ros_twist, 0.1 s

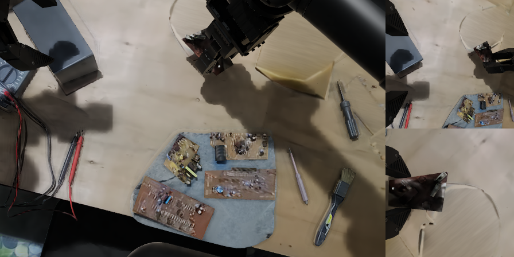R 462 -13 76, 0 0 -100, 78 -63 0, 51. L 373 269 207, 11 -41 -91, -97 -25 0, 87. Camera 153 66 854, 20 -8 -98, 24 -96 13

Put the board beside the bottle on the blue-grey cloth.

right_twist: {linear: {x: -0.144, y: -0.087, z: 0.011}, angular: {x: -0.07, y: -0.01, z: 0.45}}
right_gripper: {position: 0.011}
left_twist: {linear: {x: 0.000, y: 0.000, z: 0.000}, angular: {x: 0.00, y: 0.00, z: 0.00}}
left_gripper: {position: 0.088}
